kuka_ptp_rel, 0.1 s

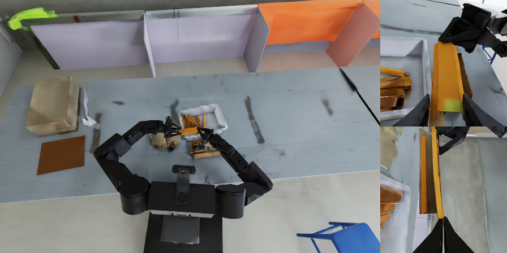R joints -29 37 44 -105 45 10 -9, 468 -61 224, 61 80 -2, 0 3 100, 1. L joints 54 -41 -65 84 75 -44 -25, 449 62 219, 8 -94 -33, -97 -14 17, 38. Camera -170 -38 1333, 51 3 -86, 6 -100 1

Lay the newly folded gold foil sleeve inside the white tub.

R: PTP_REL {A1 -0.01, A2 0.01, A3 0.03, A4 -0.07, A5 -0.01, A6 0.02, A7 0.01}
R: GRIP(0.0)
L: PTP_REL {A1 -0.07, A2 -0.03, A3 -0.04, A4 -0.02, A5 0.01, A6 0.01, A7 0.02}
L: GRIP(37.7)
